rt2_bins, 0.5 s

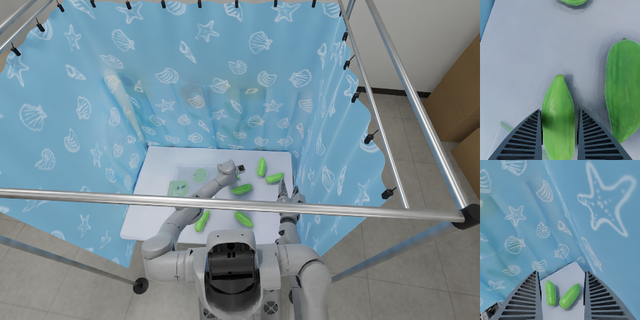R 399 -277 344, 91 -21 -37, -37 -83 -42, 71. L 614 18 36, 31 -1 -95, -90 -31 -30, 57. Camera -143 -28 1417, 55 -1 -84, -6 -100 -2

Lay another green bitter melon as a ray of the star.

0 128 128 128 128 128 128 103 128 128 128 128 127 127 172
